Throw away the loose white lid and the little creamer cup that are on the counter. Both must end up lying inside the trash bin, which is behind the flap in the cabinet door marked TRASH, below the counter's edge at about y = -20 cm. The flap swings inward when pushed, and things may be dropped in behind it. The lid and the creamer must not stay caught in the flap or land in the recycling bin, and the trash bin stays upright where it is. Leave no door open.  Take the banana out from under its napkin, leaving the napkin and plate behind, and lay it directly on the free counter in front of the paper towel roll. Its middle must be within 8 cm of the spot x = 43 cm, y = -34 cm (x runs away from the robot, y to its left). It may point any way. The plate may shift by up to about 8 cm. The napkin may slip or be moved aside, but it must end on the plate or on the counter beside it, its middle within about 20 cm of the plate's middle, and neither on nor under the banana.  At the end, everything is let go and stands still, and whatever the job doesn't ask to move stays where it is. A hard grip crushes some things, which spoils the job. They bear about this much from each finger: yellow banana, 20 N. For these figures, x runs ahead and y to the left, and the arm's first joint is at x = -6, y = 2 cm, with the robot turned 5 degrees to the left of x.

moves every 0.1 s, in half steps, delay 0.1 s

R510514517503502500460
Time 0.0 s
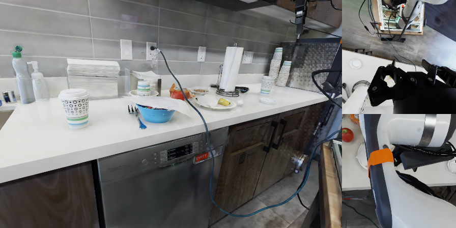C521 R622476426498595470434476429088e679413343

R519530534503504500460
R540560570508506499460
R559584601512508497460
R573602619512508497464
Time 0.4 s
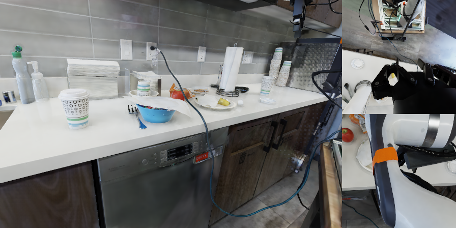C521 R626482433497596473432478430057e678413345

R576608626514508495474
R577608627514508495483
R576606629514508495493
R574606628514508495500
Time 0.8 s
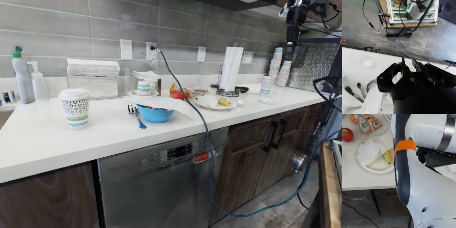C521 R636498451496598480427483434031e673412352

R576606629515506494500
R575606631515506494500
R572604631514508495500
R570602634512508497500
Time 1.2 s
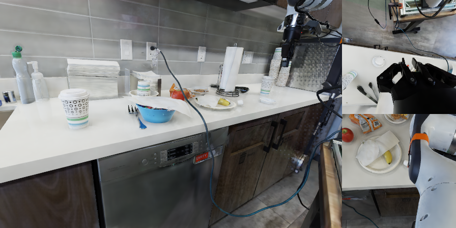C521 R647514468498599487424490436031e664413364

R572600638512508497500
R570602640512508497500
R569604639512508494500
R567606635509506494500
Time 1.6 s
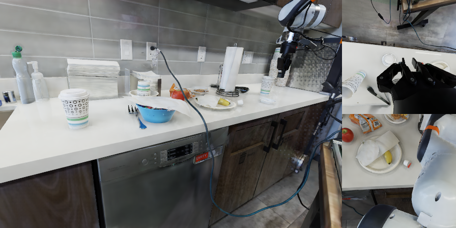C521 R657529485497600494420494441031e655417379

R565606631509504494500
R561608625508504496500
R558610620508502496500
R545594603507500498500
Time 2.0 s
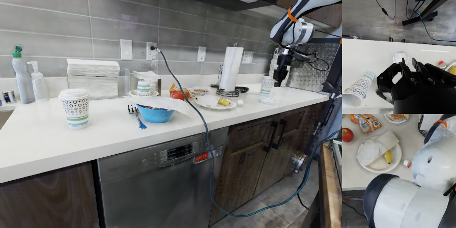C521 R667545501500600498417498444031e647427395

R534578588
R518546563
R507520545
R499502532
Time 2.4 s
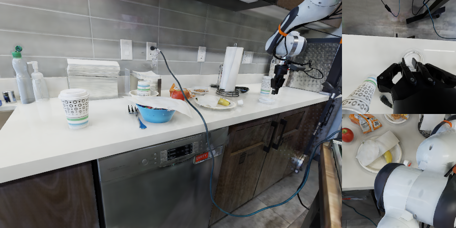C521 R671556509502600498417500444031e645436406

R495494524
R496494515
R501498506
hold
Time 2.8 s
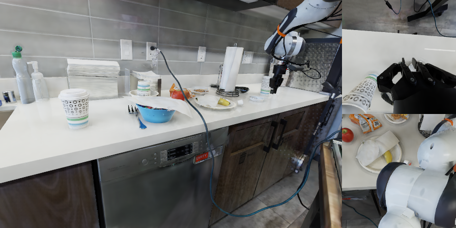C521 R671554512500600500418500443031e646437407

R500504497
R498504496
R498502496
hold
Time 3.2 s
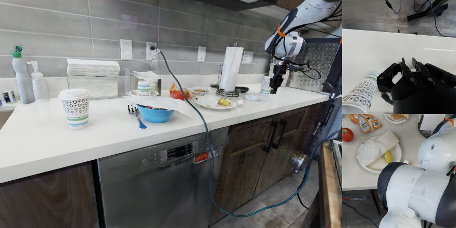C521 R671555512500600500418500443031e646437407

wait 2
R483498510500506500500
R467498521500510500500
R430500547500522500500
R400500568498530499500
R399502569497530498500
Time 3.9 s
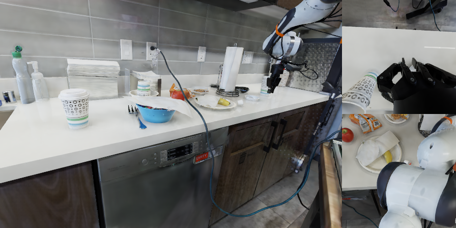C521 R664554516498600501414499448031e644439409

R413506563498526496500
R451506543498518496500
R481506526498512496500
R499502512497510498500
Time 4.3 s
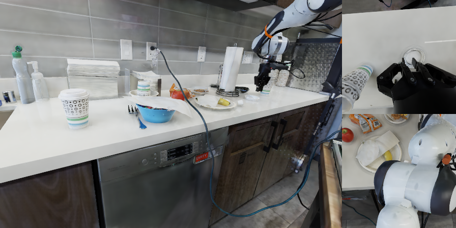C521 R652555523499600501410500456031e640444412

R504498505497508498500
R504496501497506498500
R504494501497506498500
R504496501
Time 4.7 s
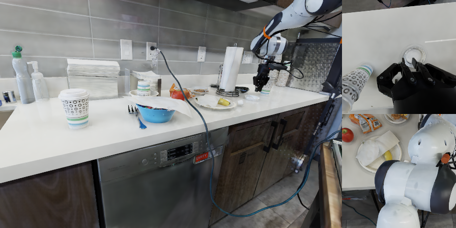C521 R652555524499600500410499457031e640446413

R504498501
hold
hold
hold
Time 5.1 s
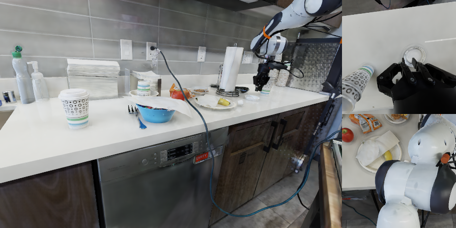C521 R653555524500600499409499459031e640446413

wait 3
R499510502
R499522504
R498542506
R497560510
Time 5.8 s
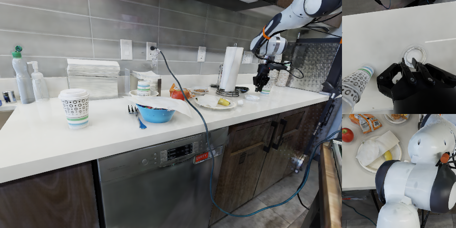C521 R653557524500600499409500459031e640448414

R496564512
R494562515
R492546517506500505500
R492532517506500505500
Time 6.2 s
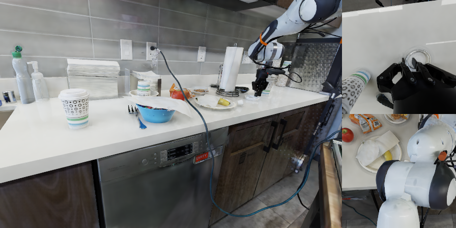C521 R653565523503600497409501458031e639451416

R494516515507502508500
R494508515507502508500
R494504515507500508469
R492504514505500506469
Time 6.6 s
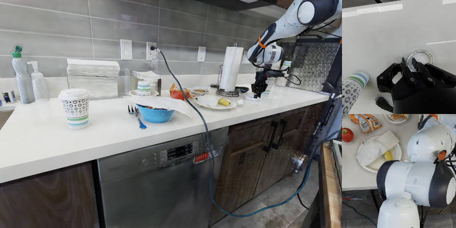C521 R654567524503600497409501459029e638453417

R490504513505500506471
R492504511505500506481
R496504509505500506490
R496506505503500502493
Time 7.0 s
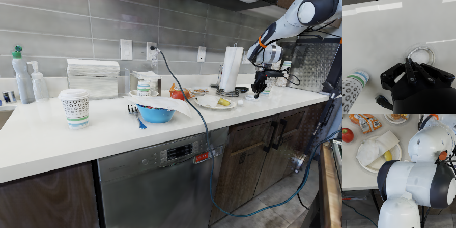C521 R653567525501600499409500459007e639453417

R498490499502498501493
R498474493502498501493
R498440486
R498406479
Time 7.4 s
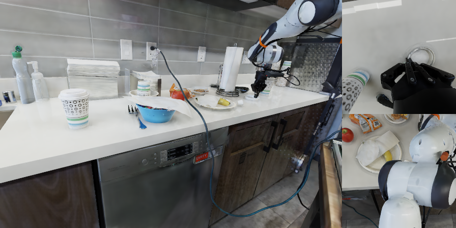C521 R653566526500600500409500459006e640452417

R500400473
R503408462496498499495
R505438459492498497500
R505464459492498494500
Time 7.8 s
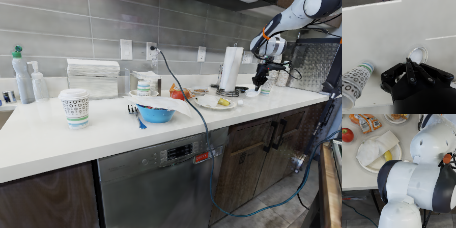C521 R652553528497600503409499459002e641447414

R506484462492498494500
R505492464492498494498
R505492466494500495498
R507488468495500494498
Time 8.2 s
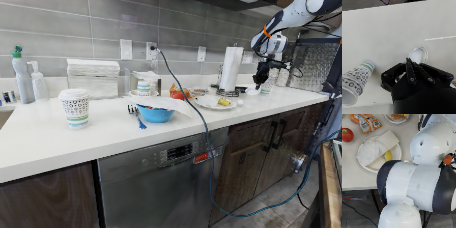C521 R652553526498600502409499459002e641445413

R505486474495500496498
R503488480
R501490488
R501496496
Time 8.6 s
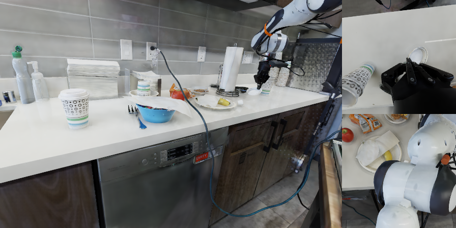C521 R652551523500600500409500458002e640444411

hold
R500504503
R499504504
R499504504
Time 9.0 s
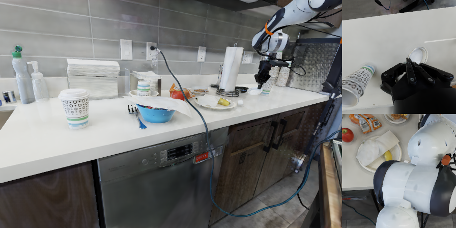C521 R653551522500600499409499459002e641443411

R498502506
R498502506
R498502506
R499502504
R501502506
R501502506
R501502506
R501502506
R501502506
R501502506
R501502506
R498502476500498503498
R497502448498496509498
R493500392498494519498
R486494345498490529498
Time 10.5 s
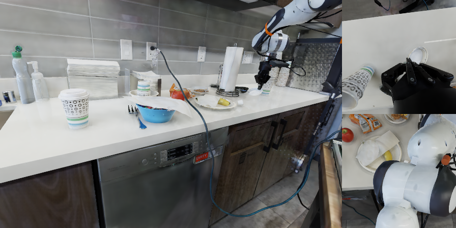C521 R653553519499600498409498459002e641440409

R477486306497488538498
R470478283498488543498
R465476272499488544498
R465476269501488546498
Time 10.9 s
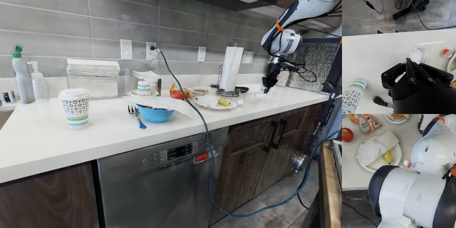C521 R653553496485599494412484455002e647429398

R462482270502488544498
R461486271502488544498
R455514287505494544498
R449540300506498542498
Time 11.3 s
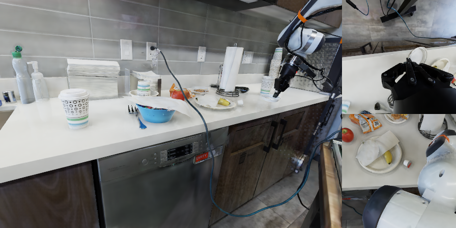C521 R649553467467594490419466452002e655418383

R443576325510504537498
R439602345511508533498
R441616379512510527498
R446622405513510522498
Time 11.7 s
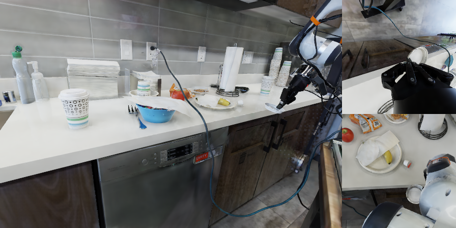C521 R640565445449586494425452455002e657417379

R452632437517510518498
R457642461519510514498
R462654487523514512498
R464662508526516515498
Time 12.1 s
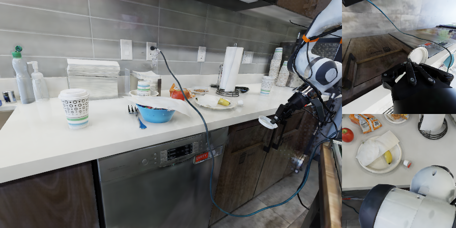C521 R631582437440580506427448456002e649425391

R466660539530520517498
R467656561534524518498
R469636582534528518498
R470618594535530516498
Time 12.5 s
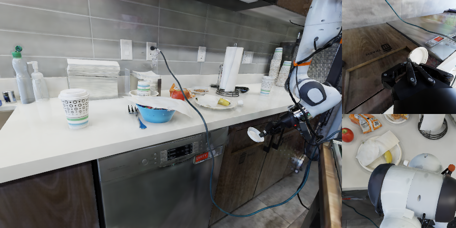C521 R623602444433570524427446457002e641442409

R468594606534532518498
R466574612534534518498
R460554635535538523498
R455542651534540528498
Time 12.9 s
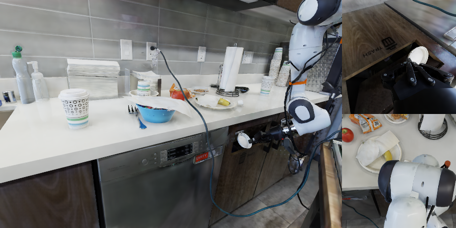C521 R617616456432559543426444462002e639460421

R456534659532540531498
R459528659529540532498
R464528653526540532498
R466528642522538531498
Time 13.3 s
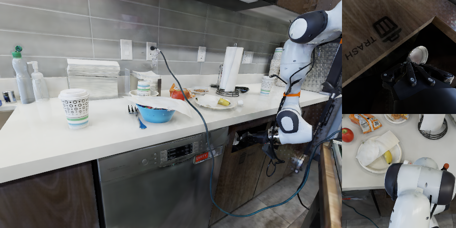C521 R609622476434542562429437467002e640474426

R476524616516532525498
R484522595513528520498e546572519
R497512565509520512498e542546514
R509504542507514508498
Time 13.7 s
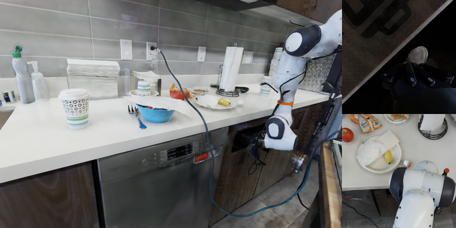C521 R603626489437531571434431472002e643485429

R516496529506510502498
R512488524507506498498
R507484518507504498540
R506484515505504496540
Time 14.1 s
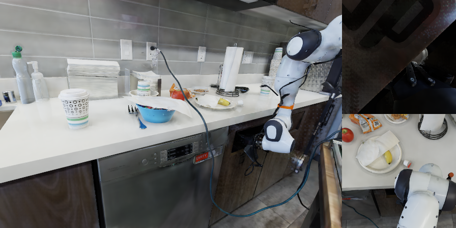C521 R604627491439529573434430473003e646488430

R506486512505504496540
R505490506502504497540e518490503
R504492501501502498531e516490502
R503492500498502499522
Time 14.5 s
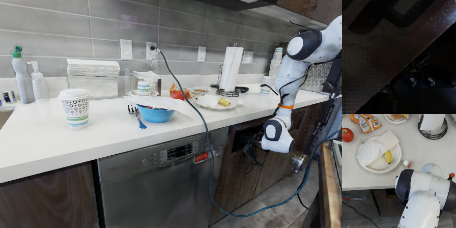C521 R605626493440528575433431473040e647488430

R501494496498500499513
R499498492
R498500489
R498502489
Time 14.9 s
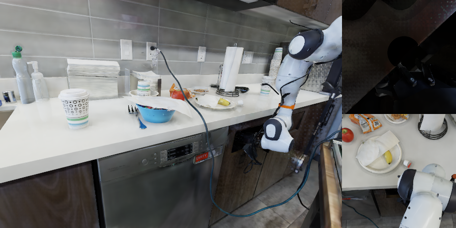C521 R605625494441528576433431473053e649488430

R497502490
R496500495
R497500498
hold
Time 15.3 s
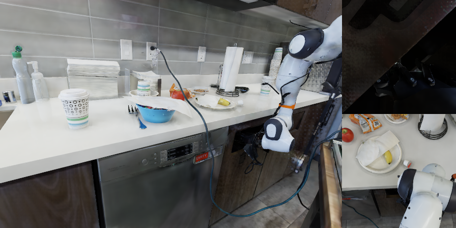C521 R605625493441529575433431474053e649487430

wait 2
R504494478498492496500
R514486458496488489500
R531474421491478478500
R552460394488470469500
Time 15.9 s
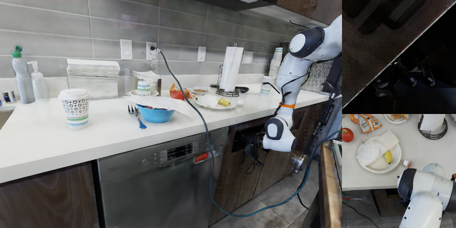C521 R606625488438532572431433471053e649483429

R567448373484464458500e487368470
R576436365481460451500
R576414365473454460500
R574396363466450469500
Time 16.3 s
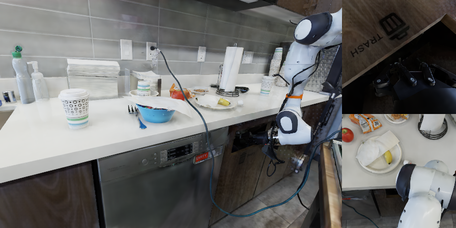C521 R616620468434553554425446462053e649467425

R569382377456452479500
R566376392449456485500
R558374409448462483500
R549376421449466482500
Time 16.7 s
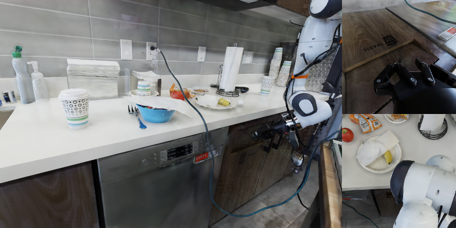C521 R625604451429567520432443454053e650446415

R539376437451470479500
R531376448452472474500
R523372465456478469500
R518370479457482463500
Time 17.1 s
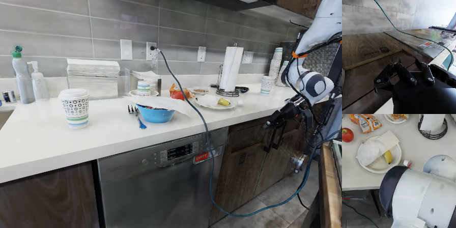C521 R630585442436576490435439455053e651430400

R506356502468486459500
R497342518479488454500
R479342542496484455500
R465348561509478457500
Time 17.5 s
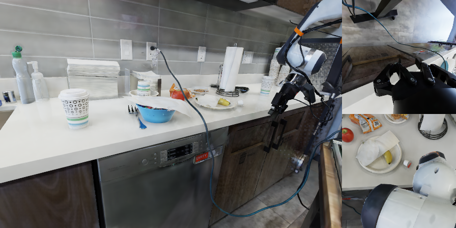C521 R631564443457586474428450452053e653419383

R457392575521466466500
R455436581523454472500
R455484584524446475500
R456516589524442475500
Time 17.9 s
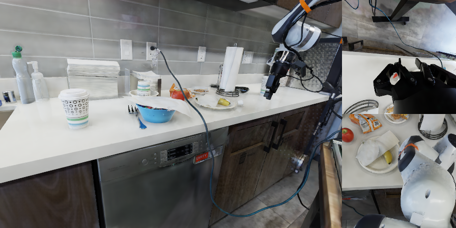C521 R623548453475595480436468430053e655415373

R457536595525438476500
R456544599527434478500
R455546604526434479500
R455546604526432479500
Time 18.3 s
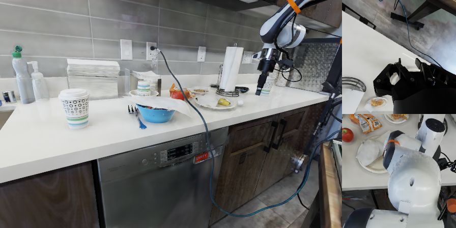C521 R616549464490599490461486409053e649417376

R461542593522442481500
R467538581518452483500
R481532558511472488500
R493526542504486491500
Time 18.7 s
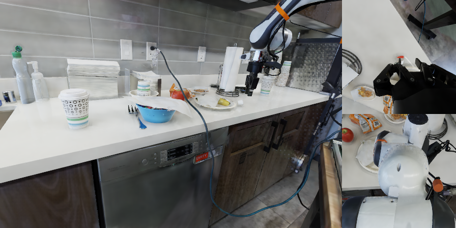C521 R610552473498600500487499401053e644419381

R501522528502494494500
R505520524
R504520521
R504520518
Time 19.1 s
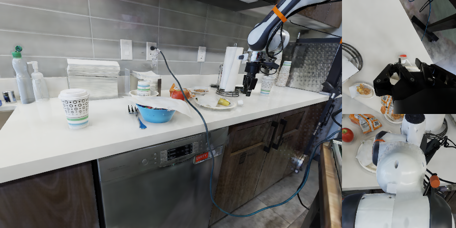C521 R610553475499600501490501401053e642420382

R504518518
R504514515
R504508511
R502502504
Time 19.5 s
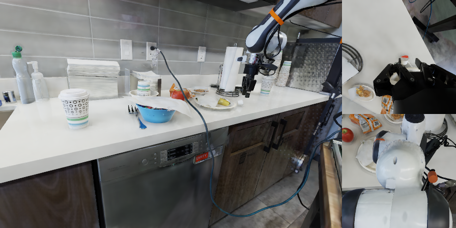C521 R610555477500600500489500401053e641422384

hold
R498494496
R499494494
R499496494
R500496493
R500496493
R500496493
R500496493
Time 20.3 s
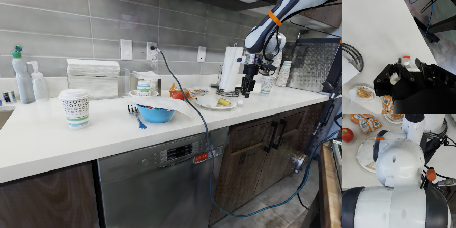C521 R610555478501600501490501401053e640422385

R502496494
R502496494
R502498494
R500498493
R502500494
R501500496
